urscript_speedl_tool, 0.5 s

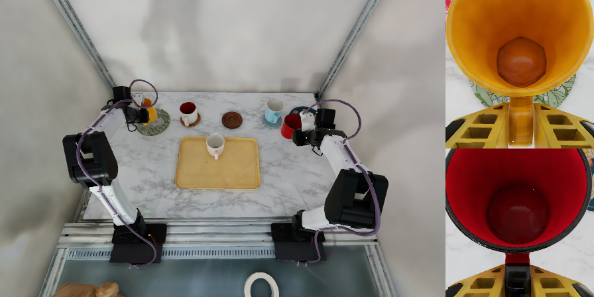R 333 727 486, -8 81 58, 99 0 14, 14. L -366 740 599, 0 82 58, 100 -2 3, 15. Camera 852, 1 86 50, 100 -1 0

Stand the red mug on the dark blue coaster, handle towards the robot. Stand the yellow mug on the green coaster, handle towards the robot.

speedl(in_tool([0.071, 0.117, 0.050, -0.09, 0.02, 0.12]), a=5) # right
rq_move(255) # right
speedl(in_tool([-0.046, -0.008, 0.055, 0.00, 0.00, 0.01]), a=5) # left
rq_move(255) # left
